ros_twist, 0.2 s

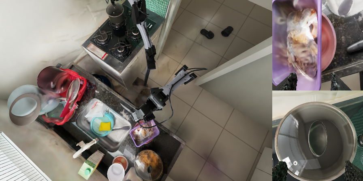R 279 -687 224, 28 -48 -83, -86 -51 0, 64. L 137 353 193, 23 51 -83, 37 -83 -41, 39. Camera 170 300 901, 0 -22 -98, -99 10 -2

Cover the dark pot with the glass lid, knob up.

right_twist: {linear: {x: -0.001, y: -0.002, z: 0.009}, angular: {x: -0.01, y: -0.02, z: -0.01}}
right_gripper: {position: 0.065}
left_twist: {linear: {x: 0.000, y: 0.000, z: 0.000}, angular: {x: 0.00, y: 0.00, z: 0.00}}
left_gripper: {position: 0.040}
